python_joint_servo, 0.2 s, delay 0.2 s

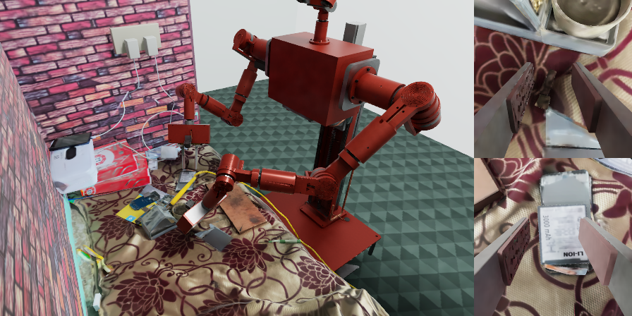R joints 125 -98 -76 -96 9 116 -57, 415 -221 68, 25 35 -90, 81 -59 0, 43. L joints -133 -102 137 -54 -38 64 30, 547 30 25, 17 -50 -85, -94 -33 0, 33. Camera 819 717 793, -46 -68 -56, -83 56 0
right.servo_j([2.176, -1.712, -1.332, -1.669, 0.159, 2.021, -1.003])
right.gripper.move(0.043)
left.servo_j([-2.319, -1.783, 2.383, -0.938, -0.665, 1.119, 0.517])
left.gripper.move(0.033)

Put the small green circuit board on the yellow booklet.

right.servo_j([1.879, -1.693, -1.465, -1.770, 0.494, 1.666, -0.891])
left.servo_j([-2.315, -1.780, 2.382, -0.941, -0.665, 1.119, 0.514])
left.gripper.move(0.031)
